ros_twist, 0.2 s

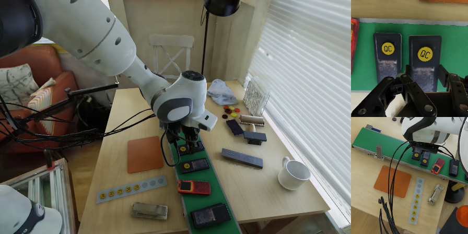R 581 -6 89, 1 -1 -100, 30 95 0, 50. Camera 303 -359 679, 38 63 -68, 85 -53 -2

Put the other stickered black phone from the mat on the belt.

twist: {linear: {x: -0.001, y: 0.002, z: -0.033}, angular: {x: -0.01, y: -0.01, z: 0.02}}
gripper: {position: 0.030}
